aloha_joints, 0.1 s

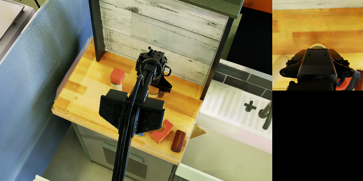R joints 10 40 -4 2 52 9, 393 70 44, 1 1 -100, -1 -100 -1, 40. Camera -35 -73 912, 41 19 -89, 42 -91 0
[0.182, 0.700, -0.061, 0.034, 0.912, 0.161, 0.78]

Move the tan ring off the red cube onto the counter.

[0.171, 0.732, -0.065, 0.042, 0.886, 0.154, 0.00]
